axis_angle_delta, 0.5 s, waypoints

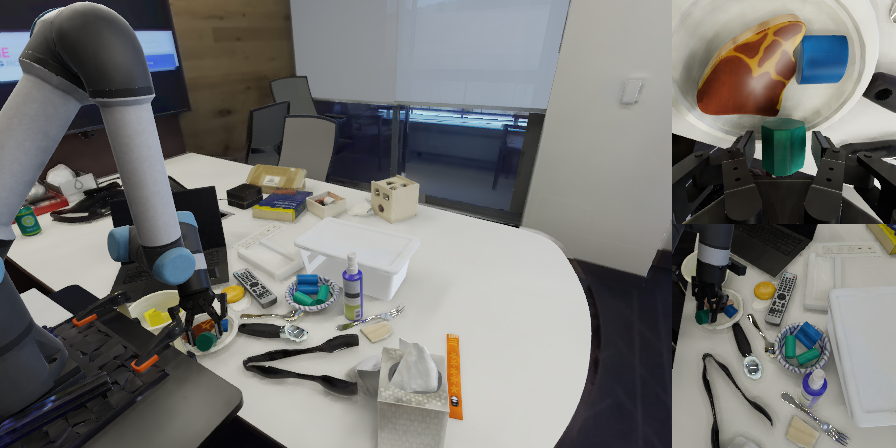R 311 -40 40, -32 -47 -82, 70 -70 13, 51. Camera -47 -660 653, 74 49 -46, 53 -85 -4

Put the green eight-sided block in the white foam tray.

position: -0.1 -0.1 0.0; gripper: 1.1
